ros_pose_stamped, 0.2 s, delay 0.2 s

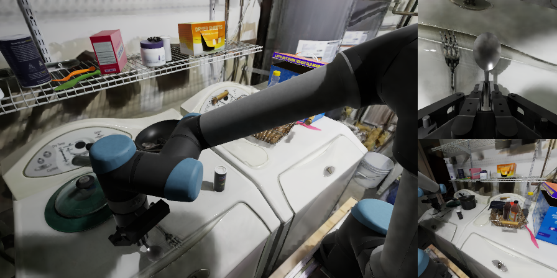R 341 476 39, 0 -1 -100, -25 97 -1, 7. Camera 16 514 561, 65 -49 -59, -59 -81 2
pose: {position: {x: 0.3405, y: 0.4760, z: 0.0385}, orientation: {x: 0.128, y: -0.992, z: 0.003, w: 0.001}}
gripper: {position: 0.0067}

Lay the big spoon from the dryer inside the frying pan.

pose: {position: {x: 0.3423, y: 0.4770, z: 0.0454}, orientation: {x: 0.129, y: -0.992, z: 0.001, w: -0.002}}
gripper: {position: 0.0002}
